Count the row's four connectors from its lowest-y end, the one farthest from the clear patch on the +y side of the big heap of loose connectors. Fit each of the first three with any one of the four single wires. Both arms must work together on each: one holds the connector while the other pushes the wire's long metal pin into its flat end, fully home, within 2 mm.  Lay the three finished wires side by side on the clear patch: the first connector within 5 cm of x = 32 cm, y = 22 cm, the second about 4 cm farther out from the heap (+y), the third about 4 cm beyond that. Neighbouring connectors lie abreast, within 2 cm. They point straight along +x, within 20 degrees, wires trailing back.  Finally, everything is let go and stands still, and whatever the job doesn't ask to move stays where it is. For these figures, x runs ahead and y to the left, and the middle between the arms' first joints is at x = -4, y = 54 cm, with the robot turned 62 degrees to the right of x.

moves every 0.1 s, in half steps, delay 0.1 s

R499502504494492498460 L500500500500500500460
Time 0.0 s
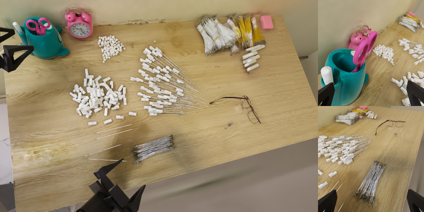C569 R518656248570534563566504425087e396649147 L441656338572534560569472433089e336649218

R495504512491484495460 L496502502500500500460
R494508513487476491460 L496502502500500500460e458502530
R493508518485472490460 L497502500500500500468e449502540
R494508519481468489475 L497502500503502503484
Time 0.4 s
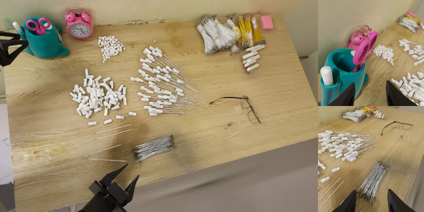C569 R517656250563535570576495435024e404649140 L442655337573534559568470433026e334649220

R496512517478466489490 L492504503
R496510517479466487500 Le468500525
R496510517479468487500 Le460500534
R496512517479466487500
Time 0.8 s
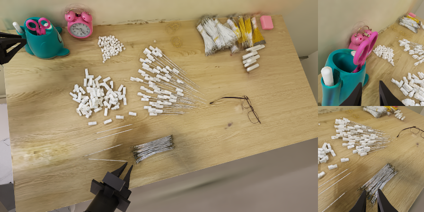C569 R515658254549542577587480456014e420647129 L442656337573534559568471433021e330649224

R496510517479466487500 L495500506
R500510516479468487500
R498508517479466487500 L504500495e473500525
R496510517479466487500 Le472498526
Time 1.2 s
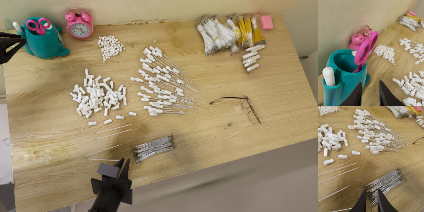C569 R513660258533550580593468481014e438643122 L441656338572534561569471434021e326649227

R500508516478468486500
R501508514479468487500 L497500503
R500506516479466487500
R504508514481468486500
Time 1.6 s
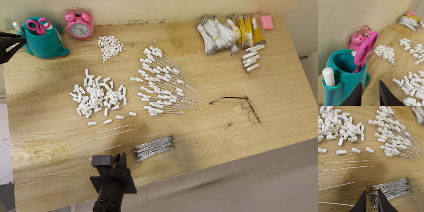C569 R511663261519560578591459509014e456638120 L441656338572534560569473433021e324649230

R504506517481468486500 Le485498514
R504506517479468487500 Le484498515
R504504517479468487500
R508500518481468486500
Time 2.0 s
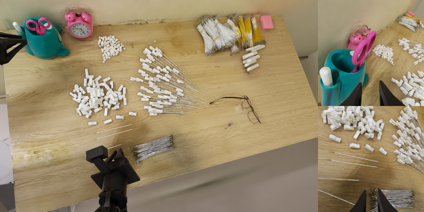C569 R509665264508569572583456533014e471633121 L441656338572534560569472433021e323649231

R506500518481468486500
R506500518482468487500
R507500519482468487500
R507502519482468487500
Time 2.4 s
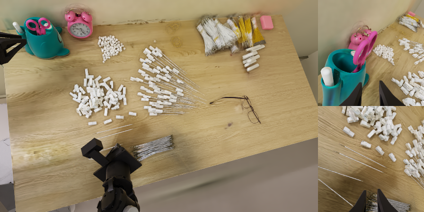C569 R507667267497579561566456561014e485628128 L441656338572534560569472433021e322649231

R504500522482468487500
R506500521482468487500
R504500522482468487500
R504500522482470487500
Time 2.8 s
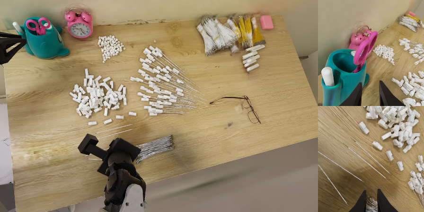C569 R507669269492588547546461580014e494625136 L441656338572534560569472433021e322649231

R499500526482470487500
R496502526482468487500
R498500527484468488500 Le492498506
R499500526484468488500 Le492498506
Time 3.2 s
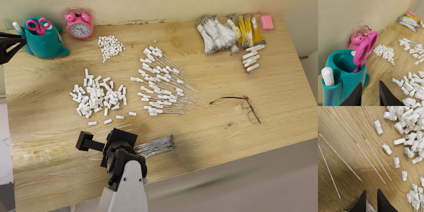C569 R505671272491594532522471593014e500625146 L441656338572534561569472433021e322649232

R499500526482468487500
R497502524481468489500
R495502527482468490500
R496502526482468490500
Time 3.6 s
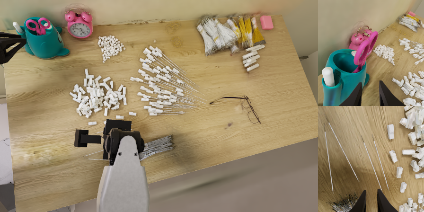C569 R504673275493598516498483599014e504624157 L441656338572534560569472433021e321649232

R495502524481468489500e528482562
R496504523484472488500e529476555
R503502521486474488500
R506506518491484492500
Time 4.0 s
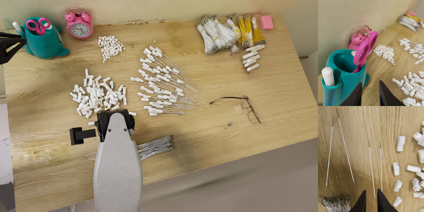C569 R502676277498600503476497597014e508622167 L441656338572534560569472433021e321649232

R499516513495492496500
R495516503e516482512
R491520498e519478506
R502512501
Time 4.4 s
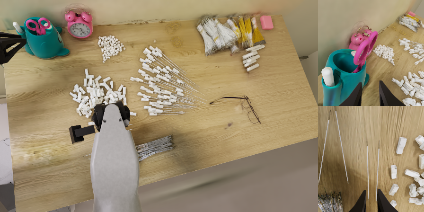C569 R499680278498600500471500596014e509621170 L441656338572534560569472433021e321649232

R517504504
R510504501
R501510498e512486505
R498514499e513484506
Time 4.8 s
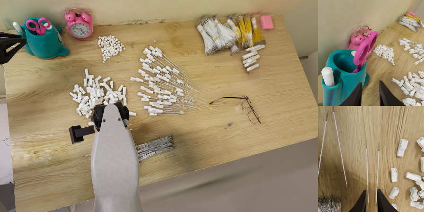C569 R501681279500600502472498596014e510619171 L441656338572534560569472433021e321649232

R504512498
R507506504
R504504501
hold
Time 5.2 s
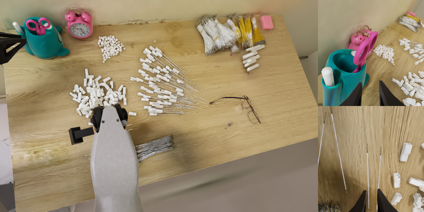C569 R501683279500600501472499596014e511618171 L441656338572534560569472433021e321649232

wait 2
R505500507
R508500512
R509500514
R505498515
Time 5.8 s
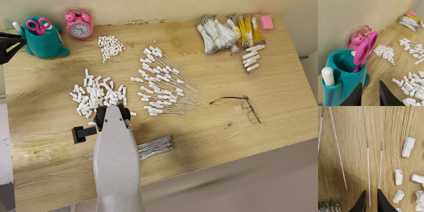C569 R503683280501600500473500596014e512617172 L441656338572534560569472433021e321649232

R507498514500502500500e510488516
R507500514e512484516
R509496514
R503496508
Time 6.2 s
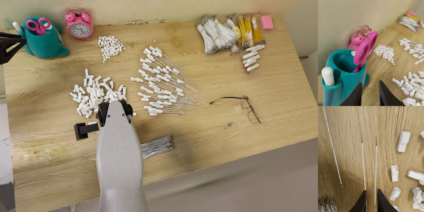C569 R505683282501600500474500596014e513616174 L441656338572534560569472433021e321649232

R499498504
R496500502
hold
R496500502
hold
R494504500
R492508501
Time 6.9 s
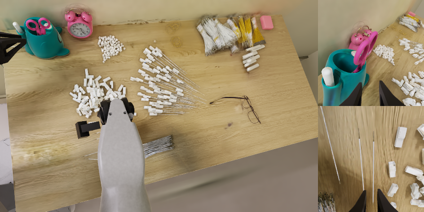C569 R505683283501600501474499597014e513616175 L441656338572534560569472433021e321649232

R490510499
R489514498
R491516498
R494514498e505494504
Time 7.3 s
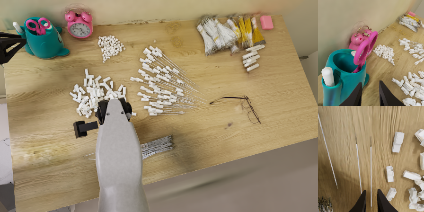C569 R503684283500600501474499596014e513616175 L441656338572534560569472433021e321649232

R497514497e506492502
R503514497
R509508502
R507510501
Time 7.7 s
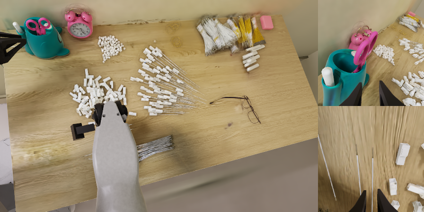C569 R502688282500600500474500596014e513616175 L441656338572534560569472433021e321649232

R503514500
R500514500
R501514498
R501516498
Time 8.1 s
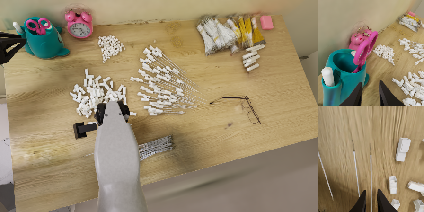C569 R503689283500600501474499597014e513616176 L441656338572534560569472433021e321649232

R500516497
R500516497
R498516499
R498516499
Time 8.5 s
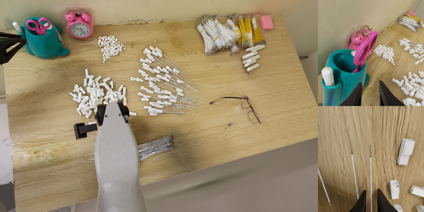C569 R503692283500600501475499597014e512617176 L441656338572534560569472433021e321649232

R500516497
R500518497
R500500500
hold
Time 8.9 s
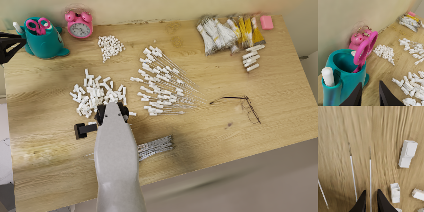C569 R503693283500600501474499597014e512618176 L441656338572534560569472433021e321649232

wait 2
R501506498
R498512499
R498512499500500500491
R498512499500500500491
R499510502
R496512507
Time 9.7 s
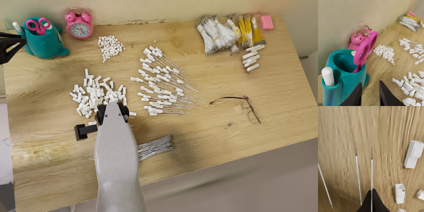C569 R503693282501600499474502596002e512618176 L441656338572534560569472433021e321649232

R496510507
R496510507
R496510507
R496512507
R498500509
R501488508
R505476507504504501500
R511470499500510500500
R514470499500514500500
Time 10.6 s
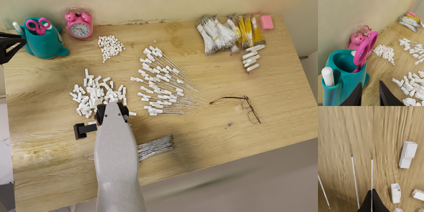C569 R502691283500600500476500597002e512617176 L441656338572534560569472433021e321649232

R521470497498516499500
R514482493498510499500
R505494497
hold
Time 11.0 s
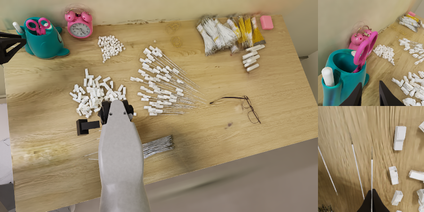C569 R505687283500600500483500599002e513616176 L441656338572534560569472433021e321649232

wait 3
R522494506500502500500
R541488514500504500500
R548488518500520500500
R550488519501534498500
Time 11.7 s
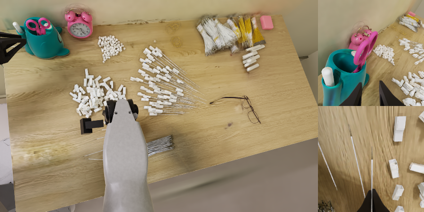C569 R509687283500600500487500599002e513616176 L441656338572534560569472433021e321649232

R535496515500538500500
R526502510499538502500
R525502508499538502500
R524504505499538502500
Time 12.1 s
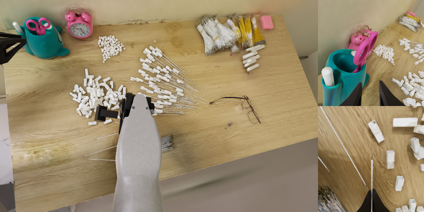C569 R519684287501600501517499598002e513616179 L441656338572534560569472433021e321649232

R523504507500538500500
R525504508500538500500e501498511
R522504508499538502500e501498511
R527500508500536500500
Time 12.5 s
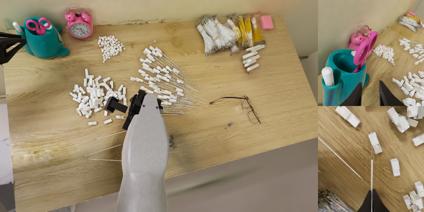C569 R524686287500600499545500590002e512617180 L441656338572534560569472433021e321649232

R522502511502526501500
R519508509502516501500
R512512505500510500500
R506514505
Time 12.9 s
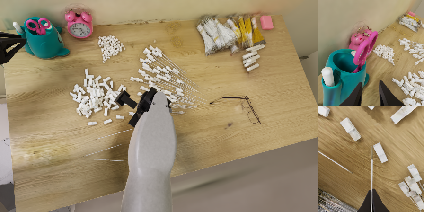C569 R529686288501600500557499582002e512617182 L441656338572534560569472433021e321649232

R506514505
R506514505
R507512504
R505510504
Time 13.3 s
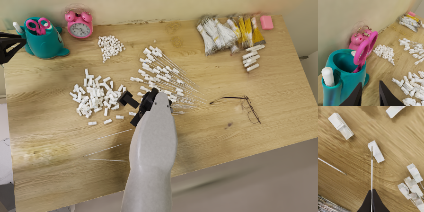C569 R531688289501600500558499582002e511618183 L441656338572534560569472433021e321649232

R500506503
R497502503
R497502503e506494502
R497500503
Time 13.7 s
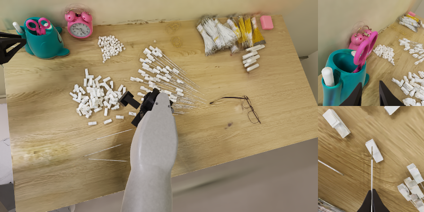C569 R531689289501600501558499582002e511618184 L441656338572534560569472433021e321649232

hold
hold
hold
R503504500
R507508498
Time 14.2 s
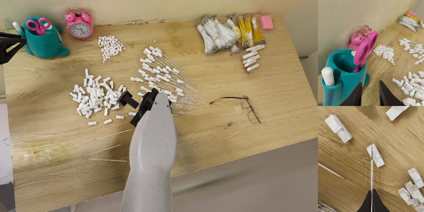C569 R530690289501600500557499582002e511617184 L441656338572534560569472433021e321649232

R507510498
R505512497
R503512497500498500515
R497512497500500500515
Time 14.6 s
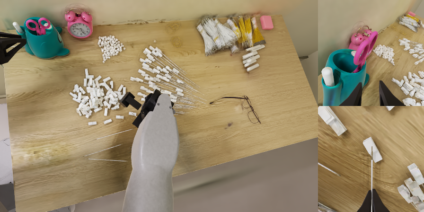C569 R532691289501600500558499582004e511617184 L441656338572534560569472433021e321649232

R500510497500500500511
R502512494
R505512494
R505512494
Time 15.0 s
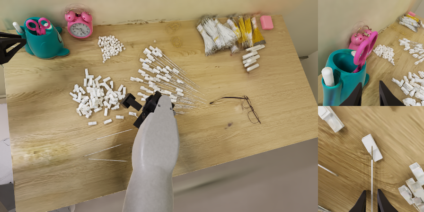C569 R533692288501600500557499582014e511618184 L441656338572534560569472433021e321649232

R502512494
R500514497
R500500500
R500500500
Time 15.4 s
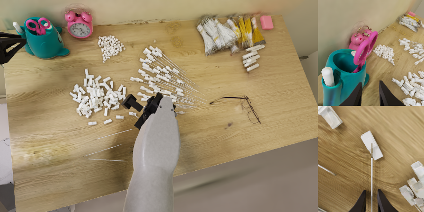C569 R534693288501600501558499582014e511618184 L441656338572534560569472433021e321649232

hold
hold
R498506499500500500485
R498510499500500500485
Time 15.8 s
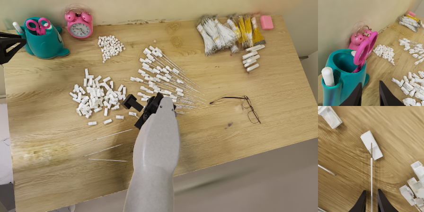C569 R534693288500600501558499582010e511618184 L441656338572534560569472433021e321649232

R498508499500500500495
R498508499
R503488497
R505468494
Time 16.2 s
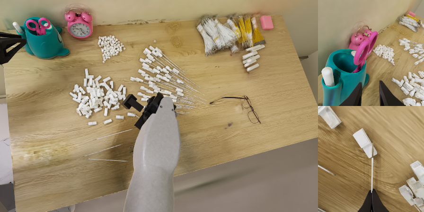C569 R534693288501600501558499582000e512617183 L441656338572534560569472433021e321649232

R522450474
R542442455
R547454448513496488500
R534470455524490478500
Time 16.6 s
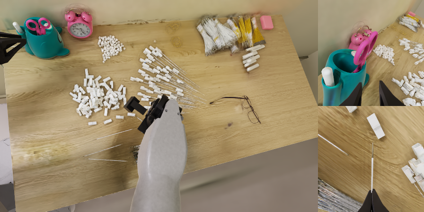C569 R539683283504600505556494582000e514614175 L441656338572534560569472433021e321649232

R507492458527486478500
R489510464524486481500
R488510471526486480500
R488504477528486480500
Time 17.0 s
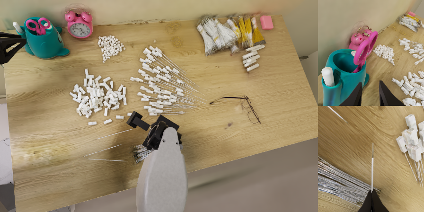C569 R541681278517596523547471584000e514612160 L441656338572534560569472433021e321649232

R493500475528486480500
R498502469527488478500
R497504470527488478500
R491504474527488478500
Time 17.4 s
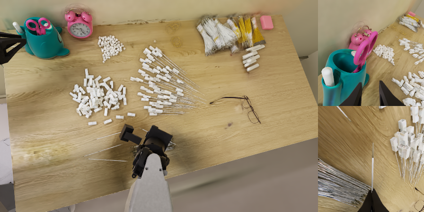C569 R540680276530582549529443577000e510612144 L441656338572534560569472433021e321649232

R491504474526486480500
R493504475524486481500
R497506479513494488500
R496506480513494488500
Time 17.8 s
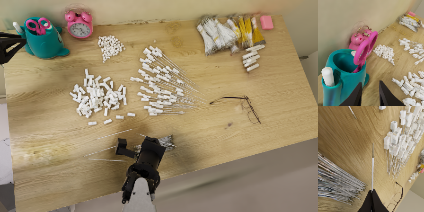C569 R539680272535568564514429568000e507611134 L441656338572534560569472433021e321649232

R495498488523490483500
R493500486516492488500
R494512479509494492500
R498502487515492489500
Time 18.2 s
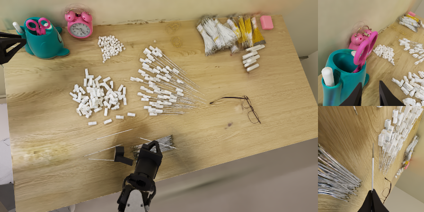C569 R539678271538556574504419559000e505610130 L441656338572534560569472433021e321649232

R497504492509496492500
R499510489e491506492
R497506495
R497504497
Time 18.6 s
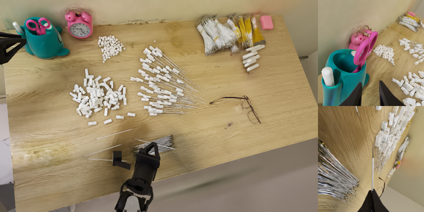C569 R538679270538550578499416555000e503610128 L441656338572534560569472433021e321649232

hold
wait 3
L501500498e501500498
L508502497498502499500e504502501
L518502494e508504507
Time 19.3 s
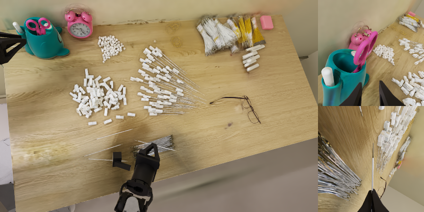C569 R538679270538550578499416555000e503610128 L441656338572534560569472433021e322649232

L529500491497504497500e511508512
L540500487497508497500e514510517
L546498490500510497500e517512526
L554498486498510496500e520512528
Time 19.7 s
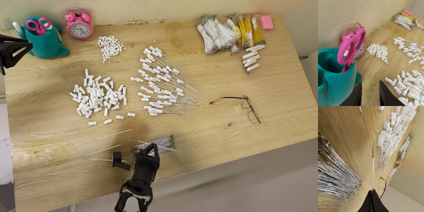C569 R538679270538550578499416555000e503610128 L447656335575534557566470431021e324650235

L561498482498512496500e523514531
L567498478498514496500e525514535
L572496475497516497500e528516541
L576496471497518497500e531516543
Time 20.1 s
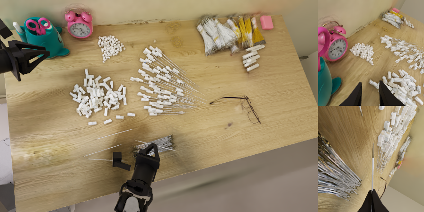C569 R538679270538550578499416555001e503610128 L460657329581534548558467426021e328653241

L579494470500518497500e534514546
L580496466500518497500e535514549
L582496463498520499500e536512553
L582494460500522500500e539512555
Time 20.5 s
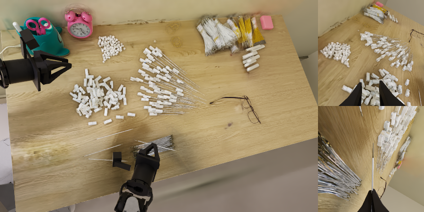C569 R538679270538550578499416555001e503610128 L476657321587533536547465419021e334655250

L581494462503522500500e541510557
L579496458502522501500e540508558
L576498455500522503500e543506561
L574498458503522503500e543504561
